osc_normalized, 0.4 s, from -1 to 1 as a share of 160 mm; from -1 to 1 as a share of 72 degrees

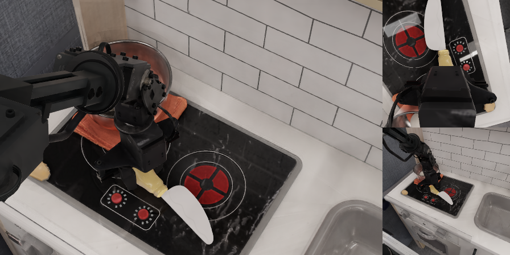R 299 69 29, -1 0 -100, -94 34 1, 28. Camera 43 -174 616, 47 32 -82, 56 -83 0

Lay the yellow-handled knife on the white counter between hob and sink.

[0.001, 0.001, 0.004, 0.000, 0.000, 0.000, 1.00]
